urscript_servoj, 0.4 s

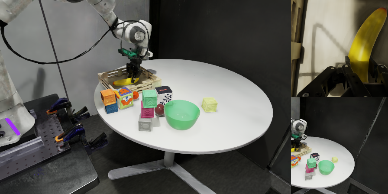R joints 14 56 1 -80 5 117 9, 609 175 30, -33 -1 -94, -5 100 1, 36. Camera 119 -682 521, 49 69 -53, 82 -57 0
servoj([0.2437, 0.9699, 0.0093, -1.4017, 0.0807, 2.0375, 0.1607])
rq_move(150)

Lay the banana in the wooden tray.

servoj([0.2446, 0.9786, 0.0102, -1.3879, 0.0808, 2.0360, 0.1615])
rq_move(254)
